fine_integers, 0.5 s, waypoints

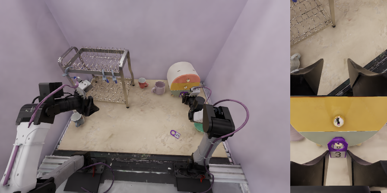R 496 -339 102, 99 10 -13, 10 -99 -1, 39. L 238 244 307, 66 -47 -58, -58 -81 1, 55. Camera -91 -47 801, 63 4 -78, 4 -100 -1
49571,-33850,10204,-23082,-1076,-20205,3893,23822,24378,30706,24484,-7789,12507,5540

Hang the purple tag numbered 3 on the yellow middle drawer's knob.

51777,-33953,13004,-22078,-1080,-21293,2784,23794,24291,30717,24410,-7673,12428,5524
